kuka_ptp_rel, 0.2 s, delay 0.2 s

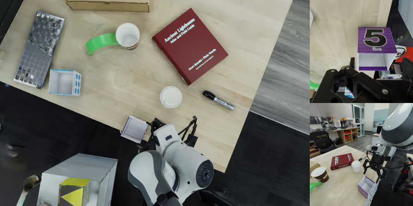R joints 6 19 29 -133 70 165 -112, 464 344 99, 12 52 -85, -98 21 -1, 88. Camera 552 320 1026, 4 1 -100, 21 -98 0

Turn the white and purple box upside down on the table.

PTP_REL {A1 0.21, A2 0.37, A3 -0.12, A4 0.31, A5 -0.01, A6 0.14, A7 -0.08}
